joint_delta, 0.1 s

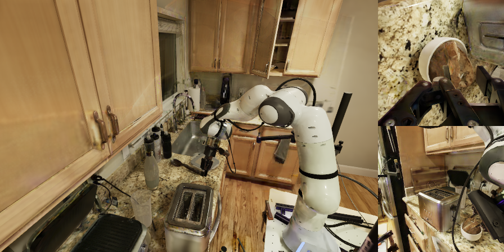R joints -8 19 -20 -120 46 114 -50, 504 -115 136, 4 60 -80, 10 79 60, 40. Camera 225 684 848, 38 -82 -43, -91 -42 0

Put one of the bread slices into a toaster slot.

R498503501502509508488501
